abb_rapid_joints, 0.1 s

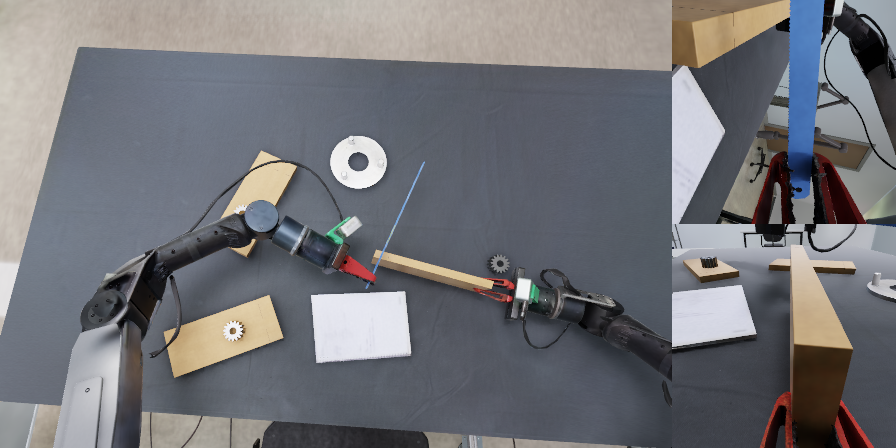R joints -6 117 -99 -82 53 39, 372 -303 50, 27 95 -16, 96 -27 1, 16. L joints -17 163 -105 -61 55 4, 379 -59 143, -44 -87 -22, -3 -23 97, 11. Camera 310 -7 872, 24 1 -97, -1 -100 -1
T_ROB_R: MoveAbsJ [-5.9,117.5,-98.8,-82.3,52.9,39.0], vmax, fine, tool0;
T_ROB_R: g_MoveTo 16.3;
T_ROB_L: MoveAbsJ [-16.8,163.0,-104.7,-61.3,54.6,3.6], vmax, fine, tool0;
T_ROB_L: g_MoveTo 11.5;

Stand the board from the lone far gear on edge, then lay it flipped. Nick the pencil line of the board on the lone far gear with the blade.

T_ROB_R: MoveAbsJ [-5.9,117.7,-99.5,-82.3,53.2,39.3], vmax, fine, tool0;
T_ROB_R: g_MoveTo 0.0;
T_ROB_L: MoveAbsJ [-18.9,162.8,-104.0,-55.2,57.6,6.2], vmax, fine, tool0;
T_ROB_L: g_MoveTo 0.0;
